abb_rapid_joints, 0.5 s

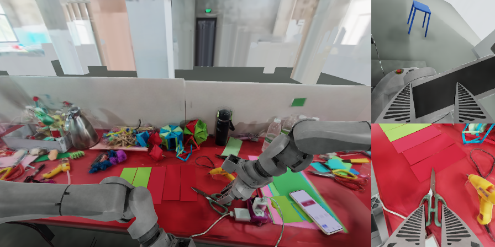R joints 48 -71 -118 -132 84 -48 -7, 425 -118 49, 23 36 -90, 84 -54 0, 37. L joints -6 63 97 -136 -39 38 -45, 110 -6 2, -51 -51 -69, -86 32 39, 100. Base. Camera 42 26 612, 87 0 -49, 0 -100 -1
T_ROB_R: MoveAbsJ [47.9,-71.4,-117.8,-132.3,84.4,-47.8,-7.0], vmax, fine, tool0;
T_ROB_R: g_MoveTo 37.2;
T_ROB_L: MoveAbsJ [-5.9,63.2,96.8,-136.4,-38.5,38.3,-45.3], vmax, fine, tool0;
T_ROB_L: g_MoveTo 99.6;
Set_base [0.0,0.0,0.0];

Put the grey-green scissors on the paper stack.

T_ROB_R: MoveAbsJ [46.8,-69.5,-118.0,-131.4,86.6,-46.8,-10.8], vmax, fine, tool0;
T_ROB_R: g_MoveTo 38.6;
T_ROB_L: g_MoveTo 100.3;
